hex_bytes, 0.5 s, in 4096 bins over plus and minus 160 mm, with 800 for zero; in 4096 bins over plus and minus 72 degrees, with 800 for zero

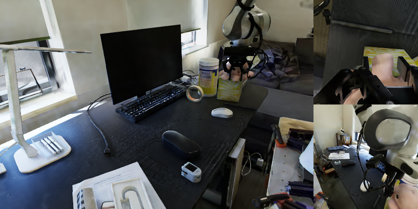R 380 339 971, 3 100 8, -92 0 39, 48. Camera 483, -2 43 90, 100 5 0

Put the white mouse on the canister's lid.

84F81065B802806871741
